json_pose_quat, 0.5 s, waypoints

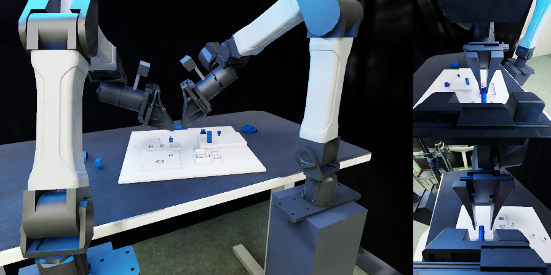R 326 -67 109, 21 78 -59, 97 -26 0, 11. L 341 -26 108, -24 -91 -34, -97 26 -1, 39. Camera -364 195 344, 85 -40 -35, -43 -90 -1
{"right": {"position": [0.326, -0.067, 0.109], "rotation": [0.277, -0.708, -0.541, -0.360], "gripper": 0.011}, "left": {"position": [0.341, -0.026, 0.108], "rotation": [0.452, 0.498, -0.651, 0.352], "gripper": 0.039}}

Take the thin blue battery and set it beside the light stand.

{"right": {"position": [0.326, -0.068, 0.109], "gripper": 0.000}, "left": {"position": [0.338, -0.030, 0.104], "rotation": [0.456, 0.498, -0.650, 0.347]}}
